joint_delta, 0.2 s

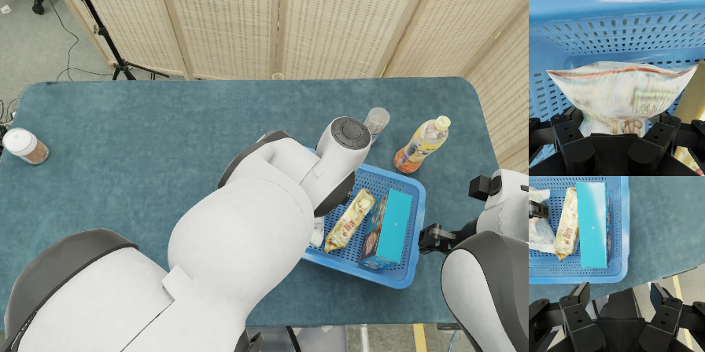R joints -5 -35 -6 -155 -4 120 -37, 340 -316 274, 0 0 -100, -26 -96 -1, 68. L joints -40 34 4 -109 -2 142 -62, 508 -121 52, 0 1 -100, -30 -95 -1, 74. Camera 225 7 860, 38 1 -93, 7 -100 2

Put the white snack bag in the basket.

R500500500500500500500501 L505520496505494518507501
